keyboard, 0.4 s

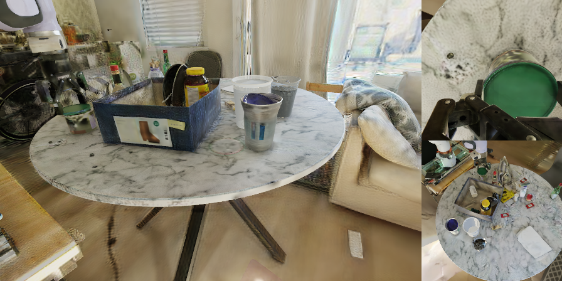R -438 211 663, 3 100 -1, 29 0 96, 84. Camera 280, -2 46 89, 100 5 0

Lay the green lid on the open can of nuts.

> x41
